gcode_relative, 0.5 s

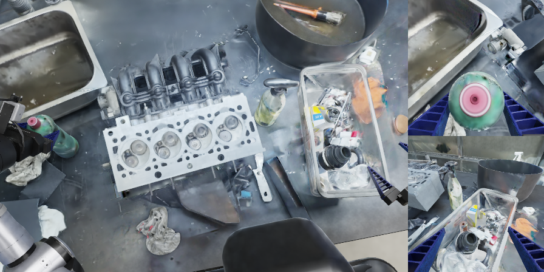R 252 -413 218, 89 37 -26, 40 -92 4, 103. L 516 430 174, 58 -35 -73, -52 -86 0, 71. Camera 140 71 1034, 30 -6 -95, -20 -98 0

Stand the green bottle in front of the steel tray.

T2 G91 G1 X0.0 Y0.4 Z-2.7 A0.0 B-0.1 C-0.1 S103.3
